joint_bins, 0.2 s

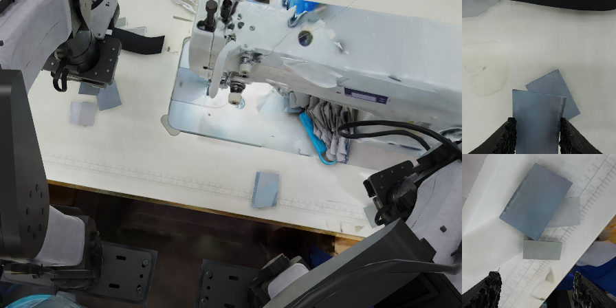R joints -43 77 42 -48 2 15, 162 -299 55, 6 -11 -99, -85 -52 0, 52. L joints 10 90 55 -46 1 11, 285 190 60, 14 1 -99, -1 -100 -1, 33. Camera -3 -2 708, 30 -7 -95, 17 -98 12

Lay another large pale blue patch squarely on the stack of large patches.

129 126 126 129 129 128 143 114 114 116 125 123 114 83
